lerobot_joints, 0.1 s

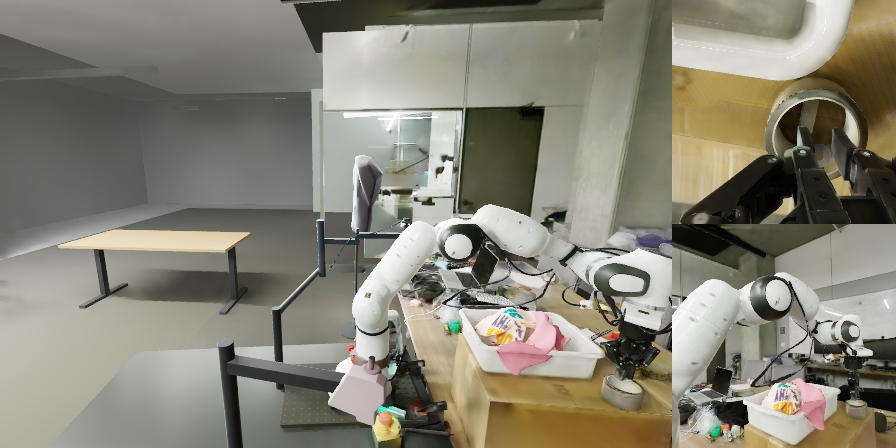R joints -17 33 1 -81 -2 110 72, 665 -206 338, -5 -4 -100, 100 7 -5, 16. Camera -115 -976 913, -1 98 -20, 100 1 0
{"j1.pos": -17.2, "j2.pos": 32.5, "j3.pos": 0.6, "j4.pos": -80.6, "j5.pos": -1.6, "j6.pos": 109.7, "j7.pos": 71.8, "grip.pos": 19}

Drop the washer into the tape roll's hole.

{"j1.pos": -17.2, "j2.pos": 33.3, "j3.pos": 0.6, "j4.pos": -82.1, "j5.pos": -1.6, "j6.pos": 112.1, "j7.pos": 71.8, "grip.pos": 0}
